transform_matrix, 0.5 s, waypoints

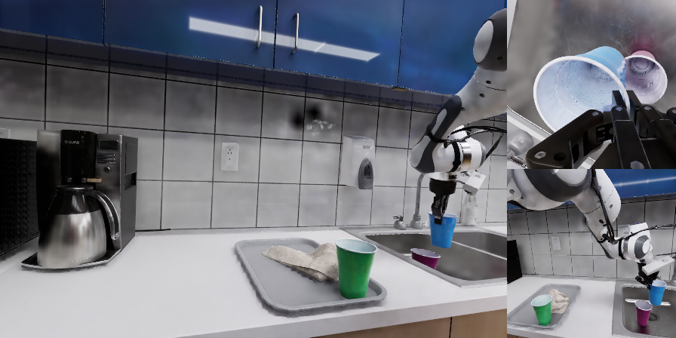R 606 -463 122, 19 -24 -95, -41 86 -30, 9. Camera -61 439 311, 96 -28 -4, -27 -96 5
matrix: -0.893 -0.409 0.191 0.606 -0.446 0.862 -0.242 -0.463 -0.066 -0.301 -0.951 0.122; gripper: 0.009

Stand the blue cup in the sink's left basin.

matrix: -0.878 -0.437 0.196 0.605 -0.472 0.859 -0.200 -0.550 -0.081 -0.268 -0.960 0.038
